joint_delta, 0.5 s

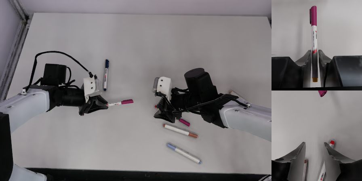R joints 32 95 45 5 -38 -29, 274 -27 67, 15 82 -55, 98 -19 -2, 31. L joints -4 92 43 -17 61 62, 291 157 73, 15 -89 -43, -99 -17 0, 9. Camera -21 40 780, 46 1 -89, 3 -100 0

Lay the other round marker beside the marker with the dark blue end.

R419421487344611498501 L452476413799341191491
